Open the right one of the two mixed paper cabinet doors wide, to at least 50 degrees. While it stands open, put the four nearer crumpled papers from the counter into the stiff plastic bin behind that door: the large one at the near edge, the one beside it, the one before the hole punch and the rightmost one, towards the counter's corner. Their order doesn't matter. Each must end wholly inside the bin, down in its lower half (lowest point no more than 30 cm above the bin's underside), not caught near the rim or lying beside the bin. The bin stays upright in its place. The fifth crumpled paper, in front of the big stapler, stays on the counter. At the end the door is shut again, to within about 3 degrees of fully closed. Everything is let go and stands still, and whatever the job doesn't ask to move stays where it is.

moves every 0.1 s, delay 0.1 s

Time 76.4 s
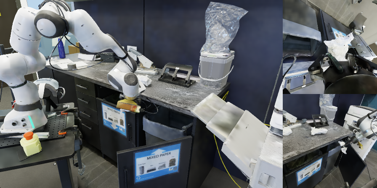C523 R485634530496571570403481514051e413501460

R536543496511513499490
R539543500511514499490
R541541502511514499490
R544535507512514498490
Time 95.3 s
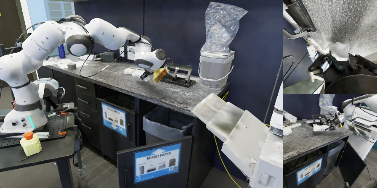C523 R509601583477560577432547443052e426518479

R487499462500502506490
R485499459501502507490
R488499468501502505490
R488498466501502505490
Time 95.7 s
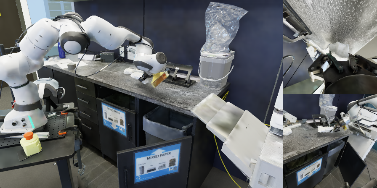C523 R506602571475558578427541446052e424515472

R487499465501502505490
R485499460501502506490
R488498469501502504490
R488499466501502504490
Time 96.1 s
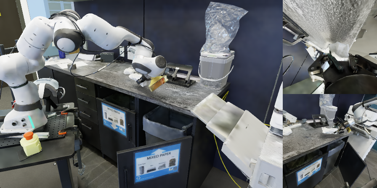C523 R502602558473555579422535449052e422511465

R487499464501503504490
R486500460501503505490
R489500468501502503490
R489501466501502503490
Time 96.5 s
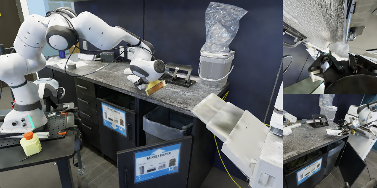C523 R499603549473553580418530452052e419509460

R488503465501502504490
R487505461501503504490
R487508457500504505490
R487510455500504505490
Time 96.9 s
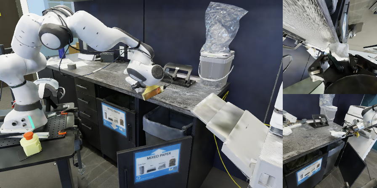C523 R496604538472550582414525456052e416508455

R487511456500504505490
R488515458501505504490
R490519460501506504490
R490521462501505504490
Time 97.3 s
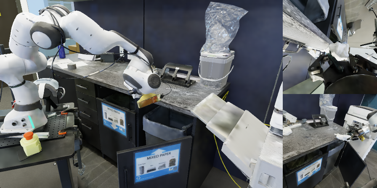C523 R492609524474548584409518461052e414507449

R493526466501506504490
R497531471501507504490
R500532477502506503490
R506539484502507502490
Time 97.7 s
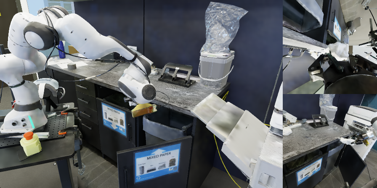C523 R488616513477547585406510469051e412508445

R511545489502509502490
R515547493502509501490
R520550500502510500490
R526551505502510500490
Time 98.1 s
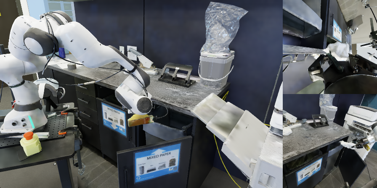C523 R488628508483545588402504479051e414515442

R531552509502511499490
R528540508502508498490
R531538514502508498490
R535537518502509498490
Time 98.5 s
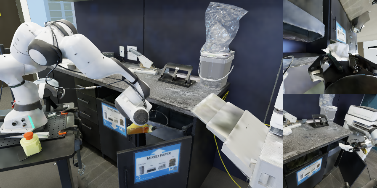C523 R492638510490543590401502488051e417522440

R536536520502509498490
R539535526503510498490
R542533531504511498490
R542529531504511498490
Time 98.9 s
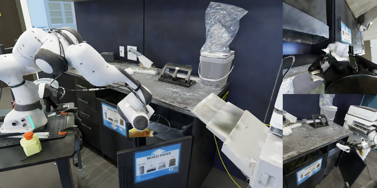C523 R499645515498541591400500498051e421530441

R543524535505511498490
R544520536506511499490
R545518537506512499490
R545518538507512499490
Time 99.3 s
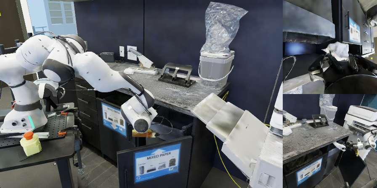C523 R508649524508536593400499508051e425538443

R545518539507513500490
R544518538507513500490
R544519539507513500490
R542520538507512500490
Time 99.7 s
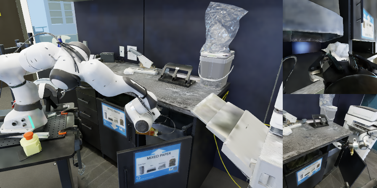C523 R518651535518529594402497519051e428547447

R540521534506512500490
R533521526504510500490
R529521521503509499490
R526520517502508499490
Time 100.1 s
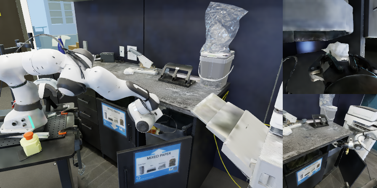C523 R526652545526523594404493528051e430555452

R524518515502507499490e505526523
R521518513501507499490e504523524
R518518512500505498490
R514519510499504498490
